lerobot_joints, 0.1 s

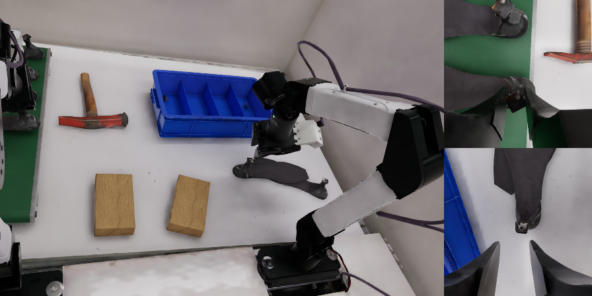R joints 17 80 54 -55 22 111, 266 -255 99, 21 -33 -92, -97 7 -24, 36. L joints 2 84 50 -10 7 -6, 377 293 112, 71 -10 -70, 4 -98 17, 20. Camera -267 192 715, 61 -39 -69, -25 -92 30
{"right_j1.pos": 17.2, "right_j2.pos": 79.8, "right_j3.pos": 53.6, "right_j4.pos": -54.9, "right_j5.pos": 22.4, "right_j6.pos": 111.3, "right_grip.pos": 41, "left_j1.pos": 2.2, "left_j2.pos": 83.9, "left_j3.pos": 50.2, "left_j4.pos": -10.0, "left_j5.pos": 7.2, "left_j6.pos": -6.1, "left_grip.pos": 23}

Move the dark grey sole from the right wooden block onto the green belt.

{"right_j1.pos": 17.2, "right_j2.pos": 79.8, "right_j3.pos": 53.6, "right_j4.pos": -54.9, "right_j5.pos": 22.3, "right_j6.pos": 111.3, "right_grip.pos": 41, "left_j1.pos": 2.8, "left_j2.pos": 83.6, "left_j3.pos": 50.2, "left_j4.pos": -8.1, "left_j5.pos": 5.6, "left_j6.pos": -6.5, "left_grip.pos": 0}
